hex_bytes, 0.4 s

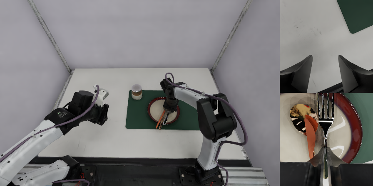R 161 758 452, 14 96 26, 90 -1 -43, 7. L -208 634 361, 30 72 62, 90 1 -44, 50. Camera 796, -2 78 62, 100 2 0

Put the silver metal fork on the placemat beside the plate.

9A2A637658AF7F15FFFFF8008008008008008006B3
